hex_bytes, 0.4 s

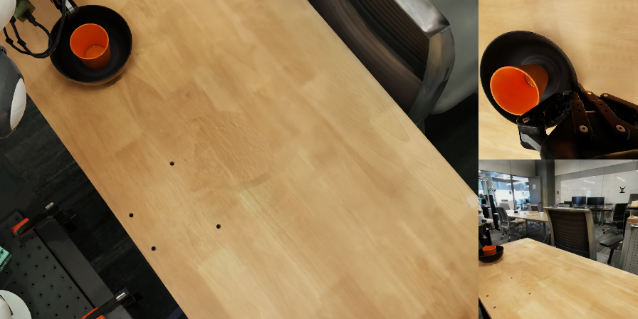R -347 1420 738, 13 98 -16, -60 21 77, 4. Camera 1478, 0 96 29, 100 0 0

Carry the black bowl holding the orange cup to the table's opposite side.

80973062F800800800FFF
